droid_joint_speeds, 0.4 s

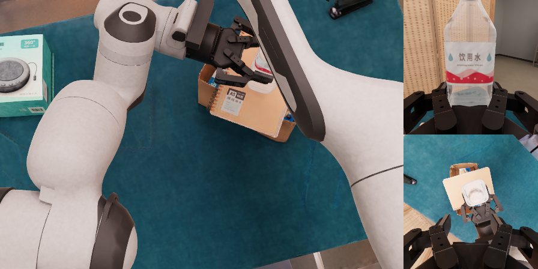R joints -16 -2 14 -93 2 91 91, 545 -250 483, 0 3 -100, -68 73 2, 60. L joints -25 41 3 -84 -84 87 81, 524 -248 294, -48 -87 -9, -88 48 0, 53. Camera 118 -33 1252, 29 -6 -95, -21 -98 0

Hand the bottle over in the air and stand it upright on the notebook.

[-0.01, 0.01, 0.01, 0.02, -0.01, -0.01, -0.01, 0.30, 0.00, 0.01, -0.01, 0.01, 0.00, 0.01, -0.02, 0.84]
